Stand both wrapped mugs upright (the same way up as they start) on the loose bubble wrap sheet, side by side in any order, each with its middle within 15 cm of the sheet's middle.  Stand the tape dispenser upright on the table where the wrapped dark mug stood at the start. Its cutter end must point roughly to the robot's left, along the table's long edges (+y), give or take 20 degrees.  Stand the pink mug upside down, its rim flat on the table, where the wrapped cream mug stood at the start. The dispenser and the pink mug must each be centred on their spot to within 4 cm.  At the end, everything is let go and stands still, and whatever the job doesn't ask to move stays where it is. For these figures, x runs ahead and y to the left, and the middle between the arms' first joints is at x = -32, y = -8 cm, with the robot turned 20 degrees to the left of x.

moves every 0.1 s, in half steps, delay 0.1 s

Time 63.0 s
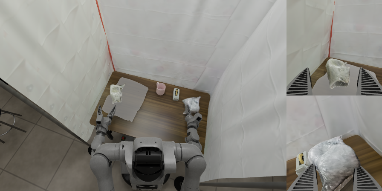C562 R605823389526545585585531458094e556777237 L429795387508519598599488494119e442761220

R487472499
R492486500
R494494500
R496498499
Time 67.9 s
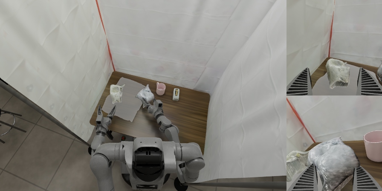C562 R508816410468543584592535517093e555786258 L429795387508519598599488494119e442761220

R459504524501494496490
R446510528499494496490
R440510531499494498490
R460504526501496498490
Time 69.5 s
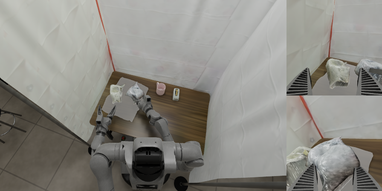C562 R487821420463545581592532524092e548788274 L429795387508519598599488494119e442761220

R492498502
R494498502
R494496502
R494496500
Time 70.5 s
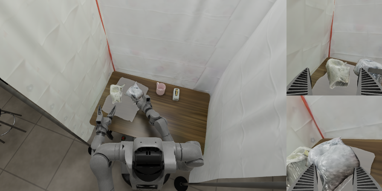C562 R486821421463544581591532524092e548788275 L429795387508519598599488494119e442761220

R500518500
R500516500
R501514498
R499514498
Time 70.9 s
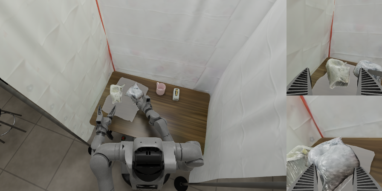C562 R486824421463544581591533524092e549788275 L429795387508519598599488494119e442761220

R499516498
R499514498
R501508498499500498529
R501504496499500498529
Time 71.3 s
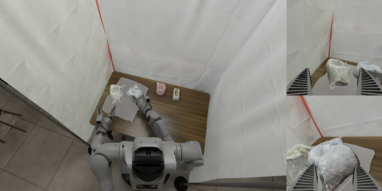C562 R486826421463544581591532524093e549788275 L429795387508519598599488494119e442761220

R501504498500500500526
R501504498498500501505
R501504496
R501506498
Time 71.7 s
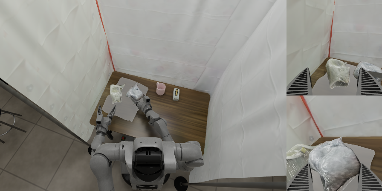C562 R485826421463544581591532524118e549788275 L429795387508519598599488494119e442761220

hold
hold
hold
hold
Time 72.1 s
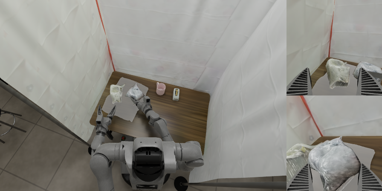C562 R486826421463545581591533524119e549788275 L429795387508519598599488494119e442761220

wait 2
R502492493499496498500
R505482488498492499500
R515460473496488501500
R522444461496486501500
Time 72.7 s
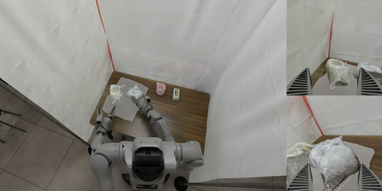C562 R487824419460546579591533527119e550789274 L429795387508519598599488494119e442761220

R538434444496492509500
R547432433495498520500
R547448433496504522500
R541462441496508522500
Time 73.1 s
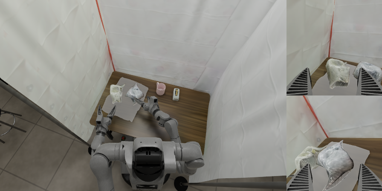C562 R495811409453544576586541529119e555788268 L429795387508519598599488494119e442761220

R541468445496510524500
R525476464499508517500
R527476463499508517500
R536464459500510521500
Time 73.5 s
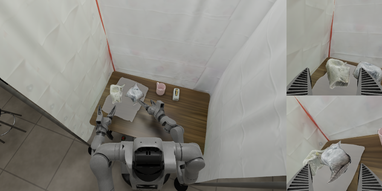C562 R503806400452540578581553523119e555785255 L429795387508519598599488494119e442761220

R544462450498512523500
R525478464499508517500
R532486466501508518500
R547484462503510524500
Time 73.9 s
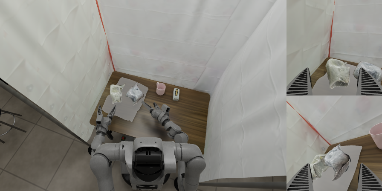C562 R509800392452533581575564518119e554780243 L429795387508519598599488494119e442761220

R553490458500512523500
R554508462502510522500
R557522467505510526500e506462448
R562536468505512524500
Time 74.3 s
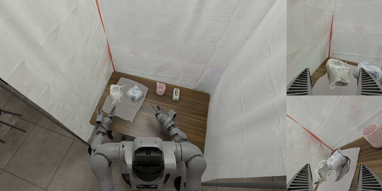C562 R519799386453523585564575516119e554773232 L429795387508519598599488494119e442761220

R561540472504512522500
R560542477507512523500
R559542479506512521500
R544532486504508515500
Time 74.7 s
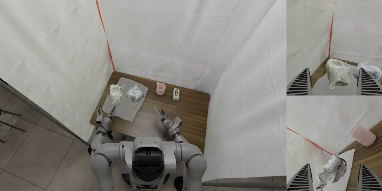C562 R531806380456512589552584515119e554769227 L429795387508519598599488494119e442761220

R537524490503506512500
R533520493505506511500
R532516495505506511500
R526512497505506509500
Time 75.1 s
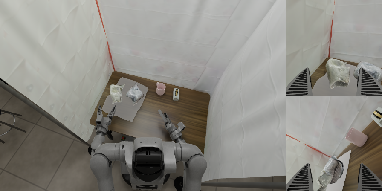C562 R537812377459506591545588515119e553769227 L429795387508519598599488494119e442761220

R522508498504504507500
R519504501504504505500
R511500503
R509498504503502503500
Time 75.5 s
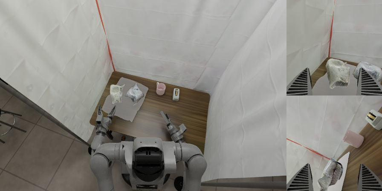C562 R541814376461503592542590515119e553770228 L429795387508519598599488494119e442761220

R511500503503502503500
R513502503503504503500
R513500503503504503500
R513500503504502505500
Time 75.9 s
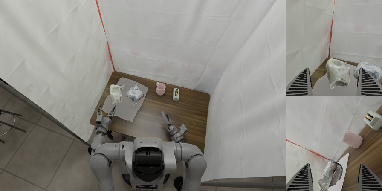C562 R542816375462501592540590516119e552770229 L429795387508519598599488494119e442761220

R509498504
R505498505
R504494505
R504494505
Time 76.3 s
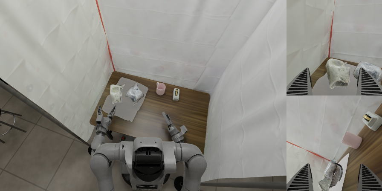C562 R544816375462499593538591516119e553771229 L429795387508519598599488494119e442761220

R502494506
R502494506
R501496504
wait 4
L504500507501500498500e500506506
L518500526504498491500e497520519
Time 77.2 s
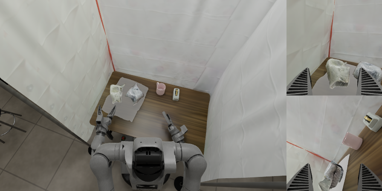C562 R544816376463499593538591517119e553771230 L429795387508519598599488494119e442762220

L538500554505498482500e492540540
L562500580506500476500e488558562
L589498602506502471500e486570583
L619494618505506467500e484576604
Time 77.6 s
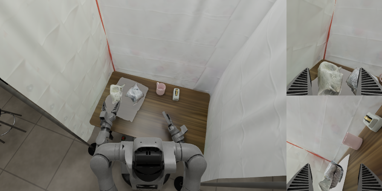C562 R544816376463499593538591517119e553771230 L438795398510515598597475494119e441770229

L650490626501510466500e483576625
L681486626498516471500e484572642
L707484614494524479500e484560656
L720486596491528490500e483546667
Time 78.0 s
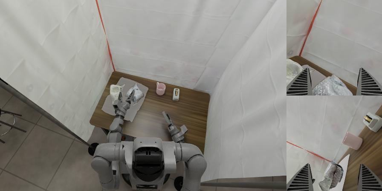C562 R544816376463499593538591517119e553771230 L472794421521512597587453487119e438783253

L725492574490530501500e484528673
L712504552489532512500e485510675
L688518532488530524500e488494670
L650532518491526536500e489478661
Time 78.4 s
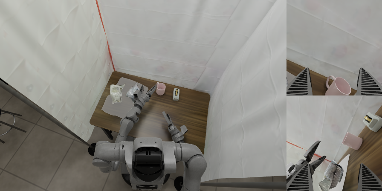C562 R544816376463499593538591517119e553771230 L518795433541521589583452473119e436788285

L610544513494522543500e488466649
L564554513497518547500e489458632
L528554517498512546500e488454613
L500550521502508543500e491454594
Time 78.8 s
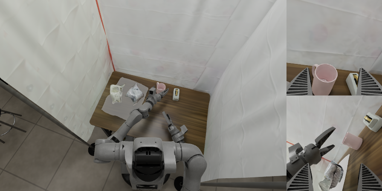C562 R544816376463499593538591517119e553771230 L541806432546539580589475461119e435783312

L482540524503504539500e492458575
L474528524502502531500e495466555
L478516519503500518500e495478533
L486508510502500508500e496490514
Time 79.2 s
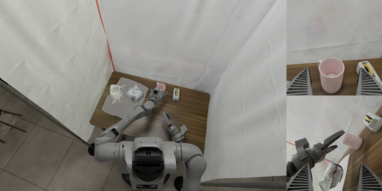C562 R544816376463499593538591517119e553771230 L539813435538548579591496458119e434776325

L493506504
L497502503
L497502503
L496504501
L498504501
hold
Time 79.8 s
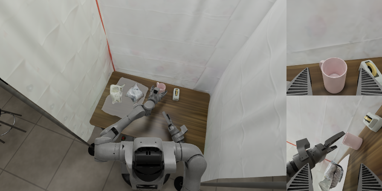C562 R544816376463499593538591517119e553771230 L538814436537548579591499458119e433775326

hold
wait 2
L505512509496500501500
L509524516494500502500
L513530523492500502500
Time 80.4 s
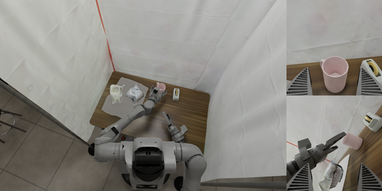C562 R544816376463499593538591517119e553771230 L538816437537549579591499458119e434774327

L515530525492500502500
L517524522494500502500
L515520517494500502500
L512514513
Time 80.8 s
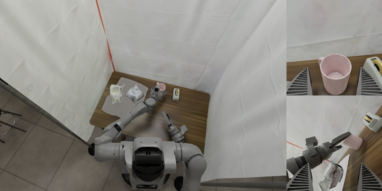C562 R544816376463499593538591517119e553771230 L540822442535554576591498459119e438772331

L508508508
L508506506498502501500
L507506509
L506506507
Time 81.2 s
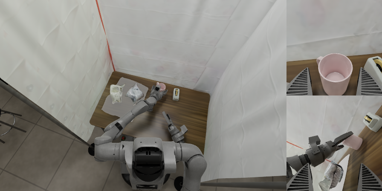C562 R544816376463499593538591517119e553771230 L541825444535556575591498459119e440771333

L508508506498500501500
L507506509
L508506508498500501500
L505502505
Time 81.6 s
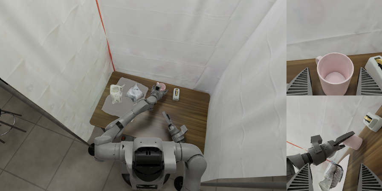C562 R544816376463499593538591517119e553771230 L542827445535557574591498459119e442770334

L504498501500500500460
L504498499500500500460
L504498499500502500460
L502500499500500500460
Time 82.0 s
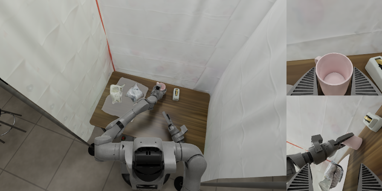C562 R544816376463499593538591517119e553771230 L542827446535557574591498459088e442770335

L500500500500500500460
L499500498500500500460
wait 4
R500498500 L500488500
L500478500501500496490
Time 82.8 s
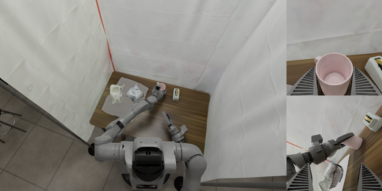C562 R544816376463499593538591517119e553771230 L542827445535557574591498459088e442770335

R502498499499500504500 L500464492500502485490
R502496499500500508500 L498458480500502477490
R499496498499500511500 L496460464500502469490
R501494498499500513500 L495468452498504465490
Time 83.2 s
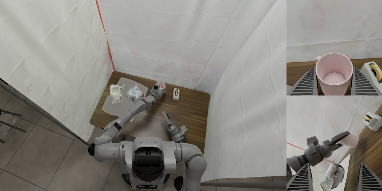C562 R544815376463498593535592517119e553771230 L542819443542553574590488458088e437772331

R501494498498498515500 L490480443498504463490
R504492499499498517500 L489484441497504461490
R504490499499500519500 L490488436497504461490
R504492499500500521500 L489488439499504461490
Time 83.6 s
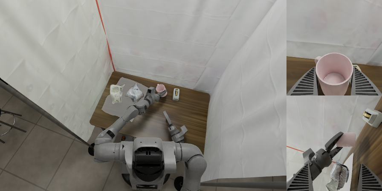C562 R543813375462494593525596516119e553772231 L541814433556541572582464456088e425777318

R506492498500500521500 L488488437497502459490
R506490500499500519500 L486486437497502459490
R504490499499498519500 L490484436497504461490
R504490499500498521500 L489486439497504461490
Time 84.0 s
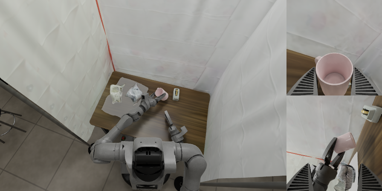C562 R543811375463490592511598515119e553773232 L538810421567524570568442454088e417780302

R506490498500500521500 L489484441499502459490
R506490498499500519500 L488488441499502459490
R506492498499500519500 L483492440497502461490
R506492498499500519500 L484490442495502462490
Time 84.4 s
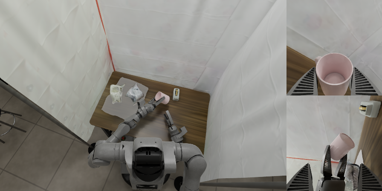C562 R543810375465485592497599515119e553774233 L537804409573504568547426453088e415781290

R504492501499500517500 L485492448497502466490
R504492501499498513500 L487494456498502469490
R504496499500500508500 L488494466499500475490
R506498498 L491498484498498486490
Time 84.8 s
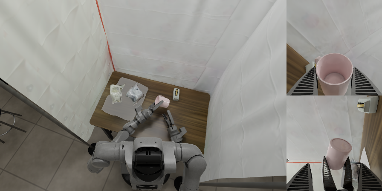C562 R543808375466482592487598514119e553775234 L535802399574488566528416453088e416782282

R504496499499500504500 L494498487499500488490
R504496499 L494494485501500487490
L494496485499500488490
R504498501501500502500 L494496487499500490490
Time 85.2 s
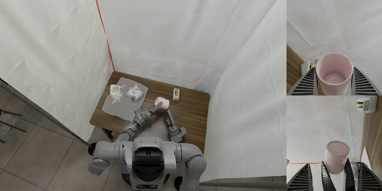C562 R544808374466482592485598514119e553775235 L534801395573481566520414453088e417783279

L497498488499500490490
R502498499499500504500 L496500493500500492490
L497498490500500492490
L495498491500500492490
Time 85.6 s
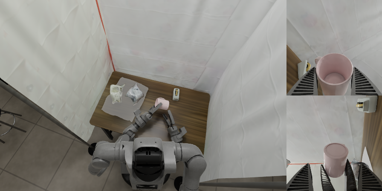C562 R544807375466481592483598514119e553775235 L533800393572477566515413454088e418783278

R502500499501500502500 L497498490498500492490
L498500494
hold
hold
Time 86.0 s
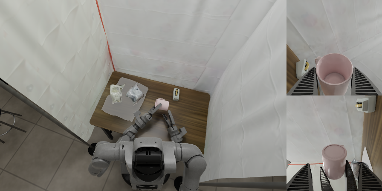C562 R544808374466481592482597514119e553775235 L532800392571476566512412454088e418783277

hold
hold
hold
hold
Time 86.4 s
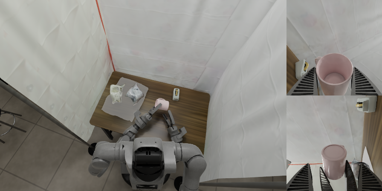C562 R544807374466481592482597514119e553775235 L533800392571475566511412454088e418783277

hold
R494496514
R489494528
R484488540
R480486541
R479486537
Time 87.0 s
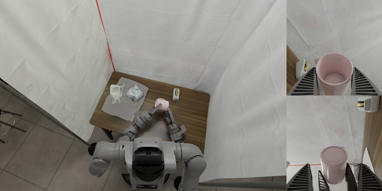C562 R543807380467481592483597514119e552776238 L533800392571475566511412454088e418783277

R483488530
R486490525
R490494517
R492496515
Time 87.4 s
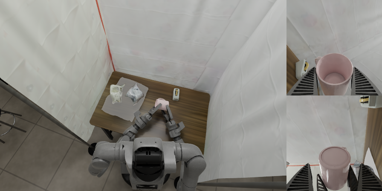C562 R541805385466481592482597514119e550778240 L533800392571475566511412454088e418783277

R491496513
R491496513
R491496513
R491494513
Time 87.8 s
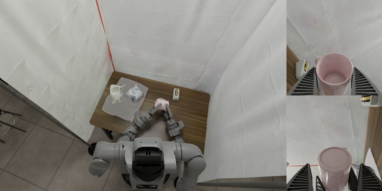C562 R540804387466481592482597514119e550779242 L533800392571475566511412454088e418783277

R491494513
R494496510501500502460
R495498505501500502460e508500498
R494500502498500501460e507498494
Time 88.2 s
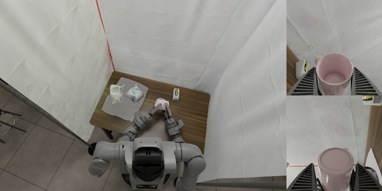C562 R539803389467480592482597514093e550779243 L532800392571475566511412454088e419783277

R496500499500500500460
R496500499500500500460
R496500499500500500460
R496500499
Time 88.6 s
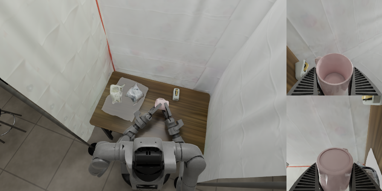C562 R539803389467480592482597514085e550779243 L532799392571475566511412454088e419783277

hold
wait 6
L500502500501500502533
L500502500501500502533
L500502500501500502530
